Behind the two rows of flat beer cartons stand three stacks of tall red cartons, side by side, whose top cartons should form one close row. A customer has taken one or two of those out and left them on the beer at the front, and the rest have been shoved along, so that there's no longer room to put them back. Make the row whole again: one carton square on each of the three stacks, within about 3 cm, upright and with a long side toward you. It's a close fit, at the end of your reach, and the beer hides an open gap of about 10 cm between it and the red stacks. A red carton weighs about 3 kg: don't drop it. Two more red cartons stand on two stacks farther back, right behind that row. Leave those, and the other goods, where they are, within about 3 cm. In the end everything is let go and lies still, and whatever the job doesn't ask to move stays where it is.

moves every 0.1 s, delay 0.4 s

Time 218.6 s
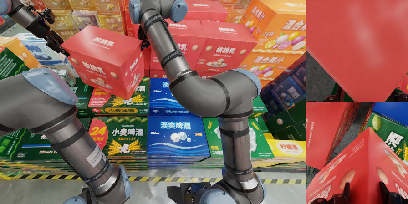C556 R480603418457590497537515408047 L385602401539592511539495408063

R493502499 L506503502
R493501499 L507502501
R493499499 L507501501
R493498499 L507500501
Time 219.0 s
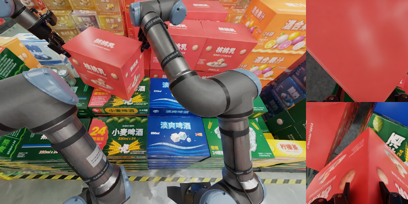C556 R480606418457590497537514408047 L385605402538592511539495408063

R494498499 L507499501
R493498499 L507499501
R493497499 L507498501
R494497498 L507498501
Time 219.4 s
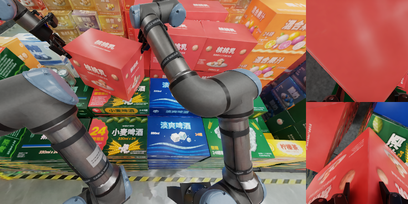C556 R480608419457590497537514408047 L385607402539592511539494408063

R494497498 L507498501
R494497498 L508498501
R494497498 L508497501
R494497499 L508496501
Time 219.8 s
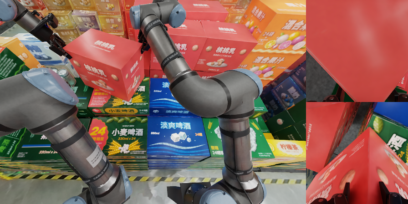C556 R480608419457590497537514408047 L384607402538592511539495408063

R494497499 L508496501
R494497499 L508496501
R494497499 L508496501
R494497499 L508496501
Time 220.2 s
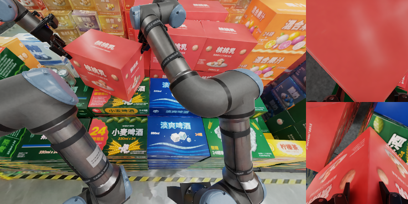C556 R480608419456590497537515408047 L384608402538592511539495408063

R494497499 L508496501
R494497499 L508496501
R494497499 L508496501
R494497499 L508496501
R494498499 L507497501
R494499499 L507498501
R494500499 L507499501
R494501499 L507499501
R494501499 L508500501
R494502499 L508500501
R496501501500499501540 L504501501500501499525
R499500503500499501540 L500501500500501499525
R500493504500499501540 L495500495500501499525
R502486504500499500540 L490499490500501499525
R506476503500500500534 L482497481499500499525
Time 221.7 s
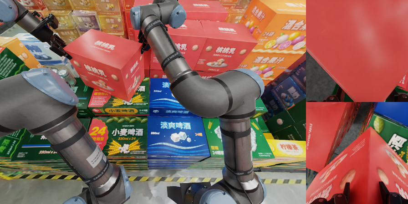C556 R480608419456590497536515408047 L384608402538592511539495408063

R509469503500500500518 L474495475500499500512
R511463499499504500500 L474493469499495499500
R510460496499507501500 L475494465498493499500
R509462488498513502500 L481497465496487498500
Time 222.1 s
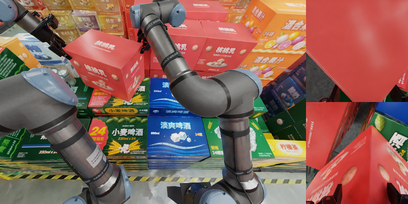C556 R480606419455589497537516409077 L384608401539591511538495408082

R507465482497517503500 L487500465495483498500
R504467474497522504500 L495503468494478497500
R502471469496526504500 L501506470493474496500
R498475464496529504500 L506508472493471495500
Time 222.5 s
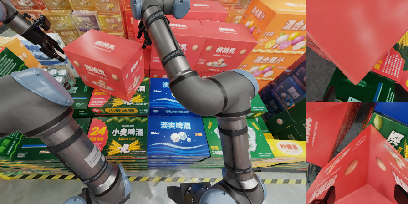C556 R482598419455589498535515408088 L379607394540591511540493409087

R497478461495531503500 L509509473493470495500
R494481459495532503500 L511510474493469494500
R493483458494532502500 L512511475494469494500
R490486457494532501500 L513512476494468494500
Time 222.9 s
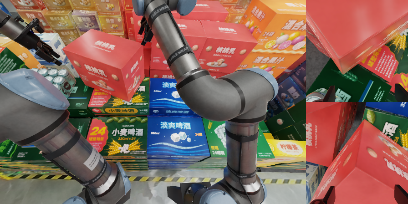C556 R483590413453588503518513403088 L377608387540591513555488417087

R488488456494532501500 L513513477494468493500
R485492455494532500500 L512513478494468493500
R482495455494532500500 L512513479495468492500
R480499456494532499500 L512514481495469492500
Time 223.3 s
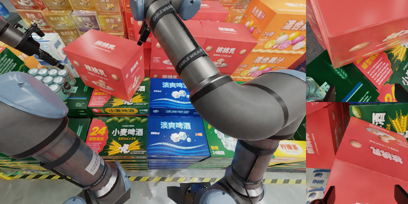C556 R481584404453587512492509401088 L379610381541590518573480434087

R478502456495532499500 L511514482496469492500
R477506458495533499500 L511515483496469492500
R476508459496533500500 L510516485496469492500
R476511462496533501500 L509516486496468491500
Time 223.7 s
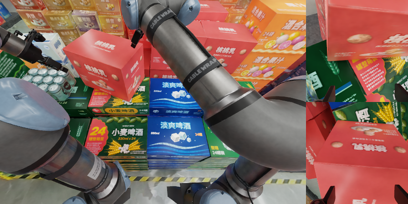C556 R478582393457588519466504406088 L383614375540588524586473457087

R477513464497533502500 L508517488496468491500
R478515466497532503500 L507517490496468491500
R478516468497532504500 L507518491496469491500
R480518473498530505500 L505519493496469490500
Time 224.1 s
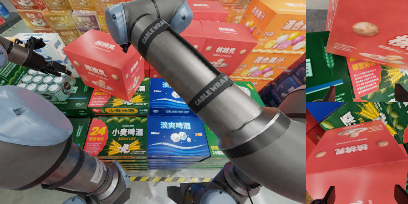C556 R472583382464590526442500418088 L385618371539587531592465481087

R481520476498529505500 L504519495497469490500
R484521482499525505500 L503520497497469490500
R486521487499521504500 L502521499497469490500
R490520493499515503500 L500522502497469490500
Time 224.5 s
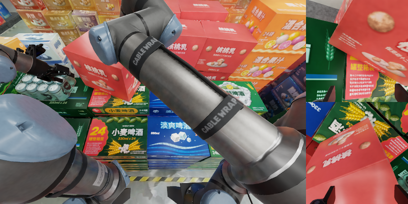C556 R467587374470590532423497437088 L387622369537585538590458507087

R492518498500510502500 L499522504497469490500
R495514500500506501500 L497523506497469489500
R497510501500504501500 L496523508497469489500
R498508502 L494524511497469489500
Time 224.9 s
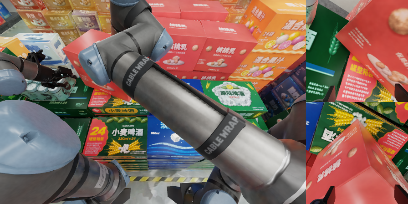C556 R463591369474589537411493455088 L388627368533583545582451531087

R499506502 L493526514497469489500
R499504501 L490528517497469489500
R500503501 L488529519498469489500
R500502501 L487529520498471489500
